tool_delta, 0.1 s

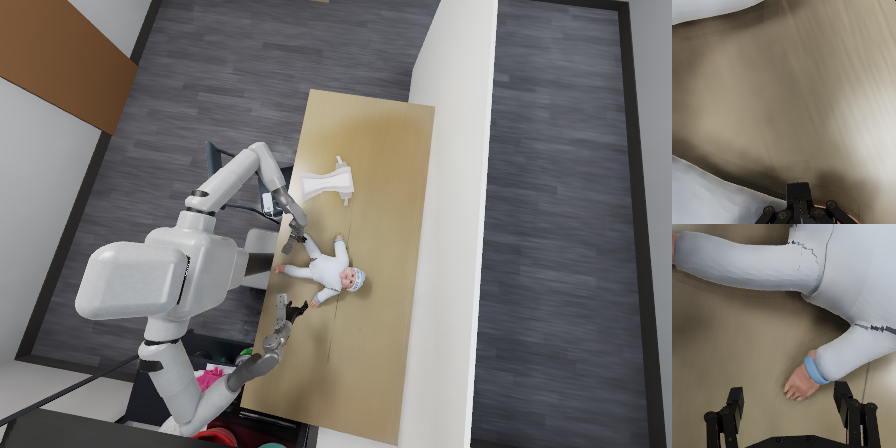R -185 982 -228, 17 90 40, 97 -21 7, 72. L -219 1131 77, -17 94 -31, -89 -1 45, 0. Camera 1166, 0 99 16, 100 0 0

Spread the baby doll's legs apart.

R509496505503498493500 L484493493501499498500
